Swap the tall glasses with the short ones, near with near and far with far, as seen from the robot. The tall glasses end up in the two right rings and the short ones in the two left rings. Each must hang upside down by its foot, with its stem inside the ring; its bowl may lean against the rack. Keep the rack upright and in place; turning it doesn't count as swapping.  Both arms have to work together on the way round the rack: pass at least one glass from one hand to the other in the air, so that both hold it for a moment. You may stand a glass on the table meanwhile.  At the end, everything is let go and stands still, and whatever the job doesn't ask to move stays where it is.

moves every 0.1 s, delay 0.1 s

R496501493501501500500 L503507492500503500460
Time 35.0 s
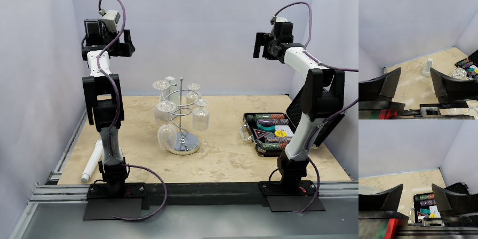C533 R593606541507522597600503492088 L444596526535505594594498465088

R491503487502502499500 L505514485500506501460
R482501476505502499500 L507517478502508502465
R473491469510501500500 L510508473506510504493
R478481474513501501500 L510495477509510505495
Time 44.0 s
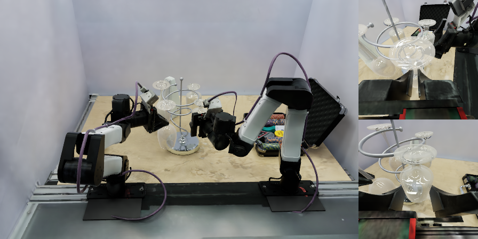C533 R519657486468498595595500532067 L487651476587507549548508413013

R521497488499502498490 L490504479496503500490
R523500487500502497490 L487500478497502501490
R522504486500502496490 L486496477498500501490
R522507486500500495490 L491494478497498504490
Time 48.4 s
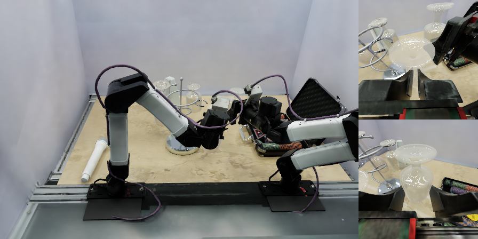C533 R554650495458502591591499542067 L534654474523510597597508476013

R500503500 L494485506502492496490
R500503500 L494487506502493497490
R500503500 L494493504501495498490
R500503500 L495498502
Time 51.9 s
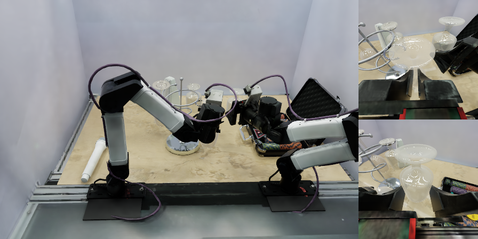C533 R554650495458503591591499542067 L528651479518509598598503482013

L486494512502501498490
L487494511502501498490
L490502510
L492508509
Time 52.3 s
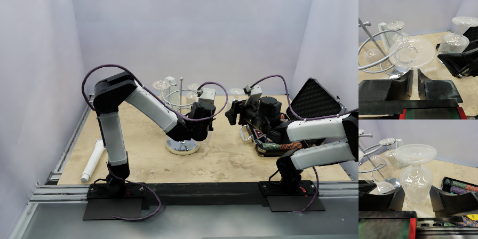C533 R554650495458503591591499542067 L522652483518509598598502482013

L496512507501501501490
L498514505
L501505503
L502501501501500500490
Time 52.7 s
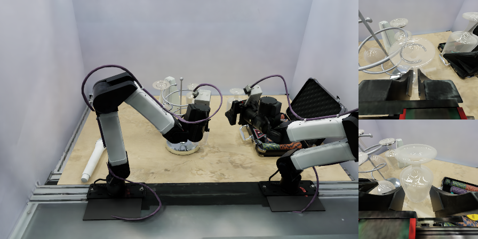C533 R554650495458503591591499542067 L521653484518508598598500482013

L501502501500500501523
L501502501500500501523
L501502501500500501521
L501502501
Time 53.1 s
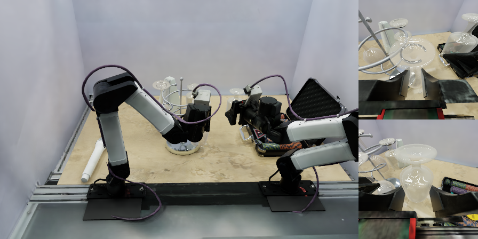C533 R554650495458503591591499542067 L521653484518508598598500482035

L501502501
L501502501
L501502501
L501502501
L501502500
L496505489500498504500
L491508478499497507500
R499500496501502500490 L488499468499500508500
R498501493501504500490 L486489461498503508500
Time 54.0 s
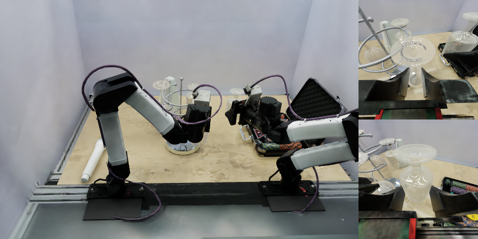C533 R554650495459503591591499541067 L521653479519509598598504480035

R498501491501505500490 L484480464498504506500
R495502486501505500490 L484474467496508505500
R494503483501505500490 L487474468495513507500
R496504484501505500490 L491479474495513507500
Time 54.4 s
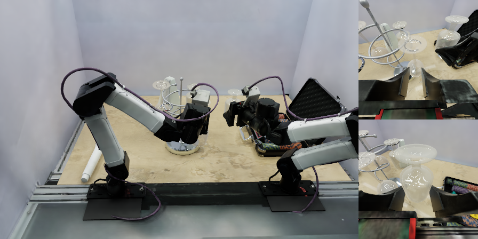C533 R550649491458502591591499542067 L518646470526512596596504473035

R495505483501505500490 L492473482495516507500
R495505482501506500490 L493470491495518508500
R493505480501505499490 L493468494496519508500
R489504477501504499490 L492464504498520506500
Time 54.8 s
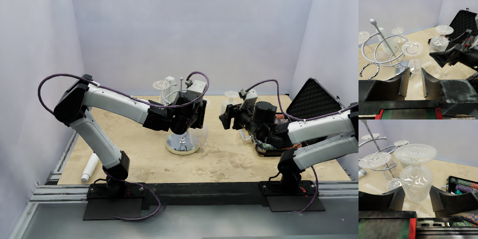C533 R545648484457499590590500543067 L516635467541516590591503458035

R488502476501505499490 L491466512500520505500
R486500475500505500490 L492470516501521506500
R482499474500504501490 L492472517502521504500
R480496475499505502490 L492474516503521502500
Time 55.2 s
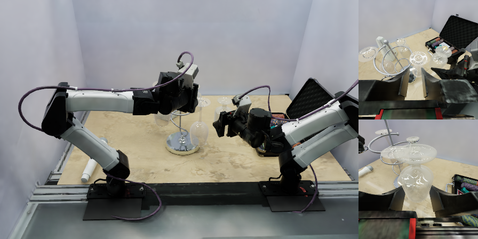C533 R538651474455501589589497545067 L510625474551516584585503448035

R477492476499504503490 L492478514504519501500
R472489477499504504490 L490485512504519500500
R469490478499503503490 L489488510505519499500
R469493480499503502490 L488491508506518498500
